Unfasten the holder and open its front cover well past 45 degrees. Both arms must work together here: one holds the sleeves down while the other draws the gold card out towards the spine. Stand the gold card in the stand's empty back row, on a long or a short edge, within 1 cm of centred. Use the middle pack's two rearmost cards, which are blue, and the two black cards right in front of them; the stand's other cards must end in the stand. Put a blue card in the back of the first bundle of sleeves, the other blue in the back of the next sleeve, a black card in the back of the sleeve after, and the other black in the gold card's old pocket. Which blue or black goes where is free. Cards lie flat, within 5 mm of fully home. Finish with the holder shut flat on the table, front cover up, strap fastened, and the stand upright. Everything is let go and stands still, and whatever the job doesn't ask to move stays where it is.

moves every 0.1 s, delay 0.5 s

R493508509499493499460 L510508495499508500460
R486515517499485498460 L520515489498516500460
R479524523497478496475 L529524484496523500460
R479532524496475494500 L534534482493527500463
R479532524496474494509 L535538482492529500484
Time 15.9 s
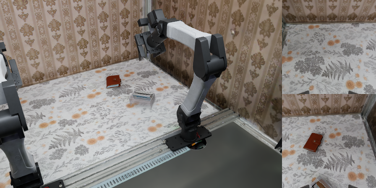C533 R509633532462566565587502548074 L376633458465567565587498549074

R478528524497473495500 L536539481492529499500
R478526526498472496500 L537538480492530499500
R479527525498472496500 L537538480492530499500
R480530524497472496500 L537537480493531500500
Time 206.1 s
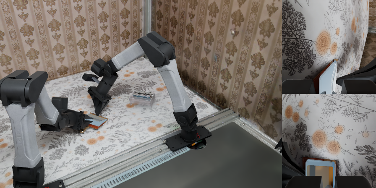C533 R452685489446580474538551577000 L448684481532552579519415549011

R500502499 L498511493496500502505
R500502499 L498511494496500502505
R500502499 L498511494496500502505
R500502499 L498511493496500502505
R501503499 L498511493496500502505
R501503499 L498511493496500502505
R502504500 L498511493496500502505
R502504500 L498511493496500502505
R502504501 L498511493496500502505
R503504502 L498511493496500502505
R503505502 L498511493496500502505
R504505504 L498511494496500502505
R504505503 L498511493496500502505
R504504503 L498511494496500502505
R503504503 L498511493496500502505
R503504503 L498511494496500502505
R503504503 L498511494496500502505
R503504503 L498511494496500502505
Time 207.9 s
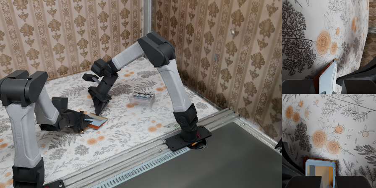C533 R452685489446579473538552576000 L448684481532552579519415549011

R503504503 L498511494496500502505
R503504503 L498511494496500502505
R503504503 L498511493496500502505
R503504503 L498511494496500502505
R503504503 L498511493496500502505
R503504503 L498511493496500502505
R503504503 L498511494496500502505
R503504503 L498511493496500502505
R503504503 L498511493496500502505
R504505503 L498511493496500502505
R505506503 L498511493496500502505
R505507503 L498511493496500502505
R506508503 L498511494496500502505
R507509503 L498511493496500502505
R507511503 L498511493496500502505
R508511503 L498511493496500502505
R508511504502500498500 L498511493496500502505
R508511505502500497500 L498511493496500502505
R509511507503500497500 L498511494496500502505
R509512508503500497500 L498511493496500502505
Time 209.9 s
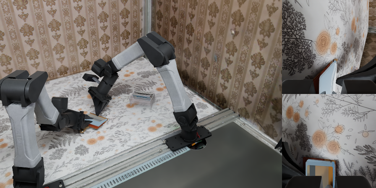C533 R452685490445579472538553576000 L448684481532552579519415549011

R509512508503500497500 L498511493496500502505
R509512508503500497500 L498511493496500502505
R509512508504500497500 L498511494496500502505
R509512508504500497500 L498511494496500502505
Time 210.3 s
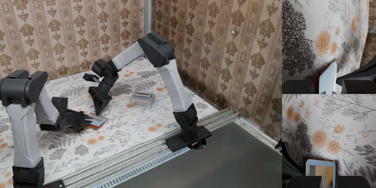C533 R452685490445578472538554575000 L448684481532552579519415549011

R509512508504500497500 L498511493496500502505
R509512508504500497500 L498511493496500502505
R509512508504500497500 L498511494496500502505
R509512508504500496500 L498511493496500502505
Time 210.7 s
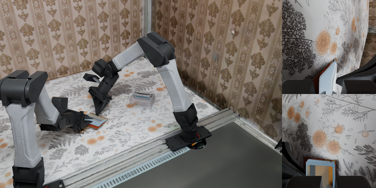C533 R452685490444578471537555575000 L448684481532552579519415549011

R509512508504500496500 L498511493496500502505
R509511508504500497500 L498511493496500502505
R509511508504500497500 L498511494496500502505
R509512508504500496500 L498511494496500502505
R509512508504500496500 L498511493496500502505
R509511508504500497500 L498511493496500502505
R509511508504500497500 L498511493496500502505
R509512508504500496500 L498511493496500502505
R509512509504500496500 L498511494496500502505
R509511510504500496500 L498511493496500502505
R509511511505500496500 L498511493496500502505
R510511511505500496500 L498511493496500502505
R510511512505500496500 L498511493496500502505
R510511513505501496500 L498511493496500502505
R510511513505501496500 L498511493496500502505
R510511513505501496500 L498511494496500502505
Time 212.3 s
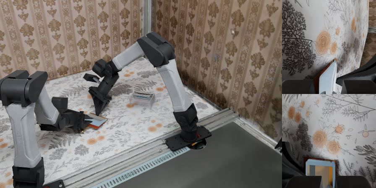C533 R452685490444577470537556574000 L448684481532552579519415549012

R510511513506501496500 L498511493496500502505
R510511513506501496500 L498511493496500502505
R510511513506501496500 L498511493496500502505
R510511513506501496500 L498511493496500502505
R510511513506501496500 L498511493496500502505
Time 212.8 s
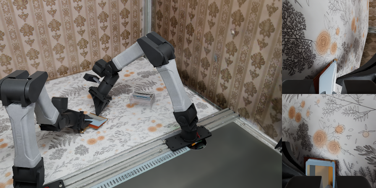C533 R452685490444577469536556574000 L448684481532552579519415549012

R510511513506501496500 L498511493496500502505
R510511513506501496500 L498511493496500502505
R510511513506501496500 L498511493496500502505
R510511513506501496500 L498511494496500502505
R510511513506501496500 L498511493496500502505
R510511513506501496500 L498511493496500502505
R510511513506501496500 L498511494496500502505
R510511513506501496500 L498511493496500502505
R510511513506501496500 L498510494496500502508
R510511513506501496500 L499509494496500502508
R510511513506501496500 L499508495496500502510
R510511513506501496500 L499508495496500502508
R510511513506501496500 L499508495496500502507
R510511513506501496500 L498509494496500502505
R510511513506501496500 L498510494496500502505
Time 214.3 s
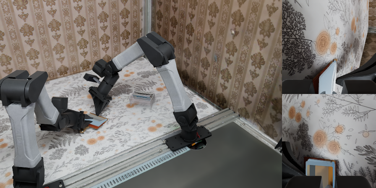C533 R452685490444577469536556574000 L448684481532552579519415548013

R510511513506501496500 L499510494496500502505
R510511513506501496500 L498510494496500502505
R510511513506501496500 L498510494496500502505
R510511513506501496500 L499510494496500502505
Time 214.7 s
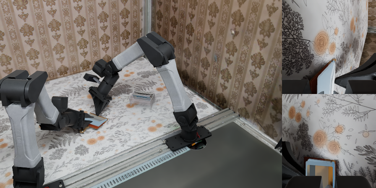C533 R452685490444577469536556574000 L448683481532552579519415548018

R510511513506501496500 L498510494496500502505
R510511513506501496500 L498510494496500502505
R510511513506501496500 L499510494496500502505
R510511513506501496500 L499510494496500502505
R510511513506501496500 L498510494496500502505
R510511513506501496500 L498510494496500502505
R510511513506501496500 L498510494496500502505
R510511513506501496500 L499510494496500502505
R510511513506501496500 L498510494496500502505
R510511513506501496500 L498510494496500502505
R509510511506501496500 L499510494496500502505
R507508509506501496500 L499510494496500502505
R506507507506501496500 L498510494496500502505
R505505505506501496500 L498510494496500502505
R504504504506501496500 L499507495496502502506
R502502503506501496500 L499504496496504502506
R503500504506502496500 L500502497497505502506
R502498503506501496500 L500499498498507502505
R502496503506501496500 L500497499498507502505
R501494503506501497500 L500494500499508502505
R500492504498501502500 L498494498501506502505
R500490504490501506500 L497494495502505501500
R500488502484500510500 L497494492502504501500
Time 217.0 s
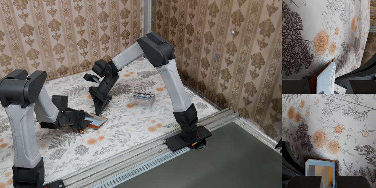C533 R452685490444577470537556574000 L448683481533554578520416550019

R500486503479500512500 L496495490501503500500
R500486502485500510500 L496495489
R497485501491499508500 L495495490
R493481498497498507500 L495497491
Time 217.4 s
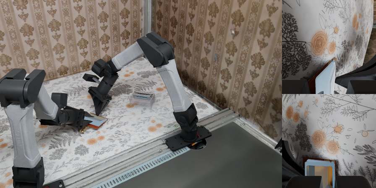C533 R452685490445578470538555574000 L448683481535556575524417551019

R493481499499498507500 L495498493
R492481500500498507500 L496501493
R492481501500498507500 L495503493
R493482502501499506500 L495503494
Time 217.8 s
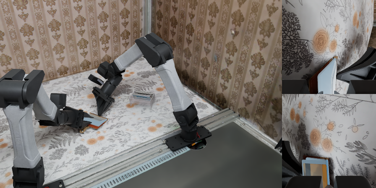C533 R454686491441570459538569562000 L448683479536556574525417551021

R493484503501499505500 L496503494
R495487503502499504500 L496503494
R496489503502500504500 L496503495
R499492502 L496503495
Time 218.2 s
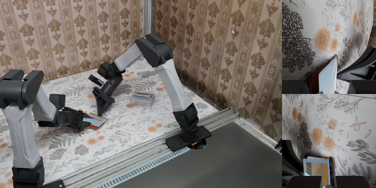C533 R454686490441568456536571560000 L448683478537556574525417550021

R500494502 L496503495
R500496501 L496503495
L496503495
R502502500 L496503495
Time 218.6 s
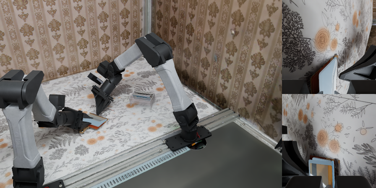C533 R453683490439565455533573560000 L448683478537555574524417550021

R503503499 L496503495
R503503499 L496503495
R503503499 L496503495
R502503500 L496503495
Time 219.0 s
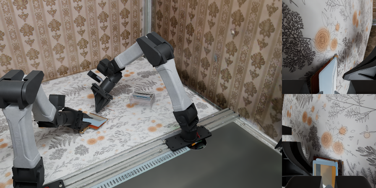C533 R452681490437564456531572561000 L448683478537555574524417550021

L496503495
L496503495
L496503495
L496503495
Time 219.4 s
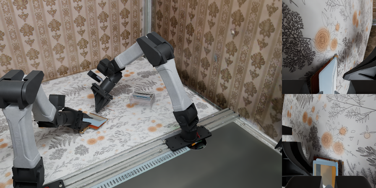C533 R452681490437564456531572561000 L448683478537555574524417550021

L495504494499501501494
L495505494499501501494
L496504495
L496503497
L496504496500501500496
L496505496
L496505496
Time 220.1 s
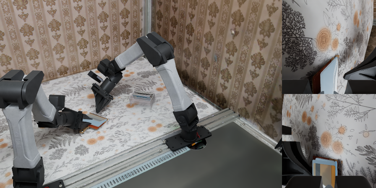C533 R452681490437564456531573561000 L448684478537556574525417550015

L496505497
L496506497
L496507496
L496507496
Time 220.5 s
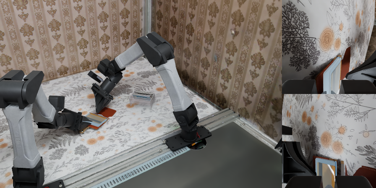C533 R452681490437564456531573561000 L447685477537556574525417551006

L496507496
L496507496
L496507496
L496507496
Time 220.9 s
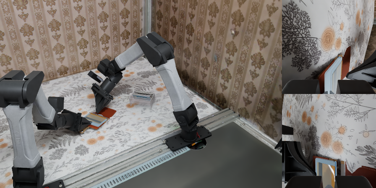C533 R452681490437564456531573561000 L447685477539555574524417550004

L496507496
L496507496
L496507497
L496507496
L496507496
L496507496
L496507496
L496507496
L496507496
L496507496
L496507496
L497507496
L496507496
L496507497
L496507497
R500501498 L496507496
R499503497 L496507497
R499504496 L496507497
R498504495 L496507497
R498504495 L496507497
R499503495 L496507497
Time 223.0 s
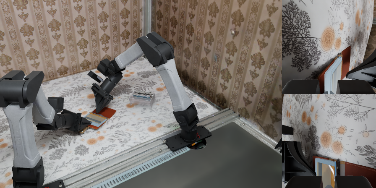C533 R452681490437564456532572561000 L447685477539555574524416549004

R499504495 L495507497
R499505495 L495507497
R499504495 L496507497
R499504495 L496507497
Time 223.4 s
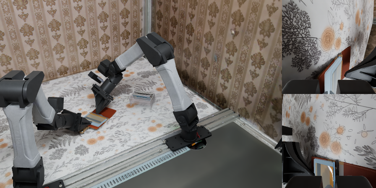C533 R452682490437564457532572561000 L447685477539555574524416549004

R499503495 L496507497
R499503495 L496507497
R499503495 L496507497
R499503496 L496507497
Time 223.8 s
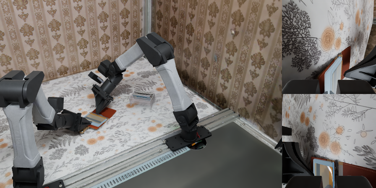C533 R452683490436564457532572561000 L447685477539555574524416549004

R499503497 L495507497
R499503497 L495507497
R500503498 L496507497
R499502498 L496507496
L496507497
L496507497
L496507497
L496507497
L496507497
R500500501 L495507497
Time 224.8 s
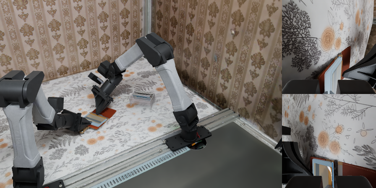C533 R452684490437564457532572561000 L447685477539555574524416549004

R500501501 L495507497
L496507497
R500502501 L496507497
R500502501 L496507497
R501503501 L496507497
R502504501 L496507497
R502504501 L496507497
R503505500 L496507497
R503505500 L495507497
R504505501 L495507497
